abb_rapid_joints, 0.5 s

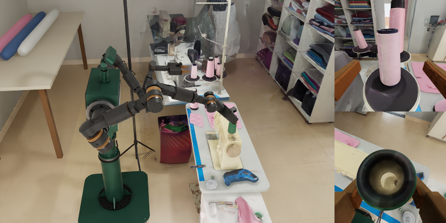R joints 35 84 104 55 4 29 -29, 736 -226 326, 60 25 -76, 38 -92 0, 39. L joints -130 -109 45 -124 -22 75 48, 603 581 247, 99 4 -10, 4 -100 0, 72. Camera 244 -1539 1310, 8 82 -56, 100 -10 0
T_ROB_R: MoveAbsJ [35.4,84.1,103.5,54.6,4.3,28.6,-28.9], vmax, fine, tool0;
T_ROB_R: g_MoveTo 39.1;
T_ROB_L: MoveAbsJ [-129.8,-109.2,45.5,-123.9,-21.9,74.6,48.3], vmax, fine, tool0;
T_ROB_L: g_MoveTo 72.0;

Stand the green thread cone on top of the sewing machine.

T_ROB_R: MoveAbsJ [34.9,88.9,103.4,54.3,7.5,28.4,-30.7], vmax, fine, tool0;
T_ROB_R: g_MoveTo 25.8;
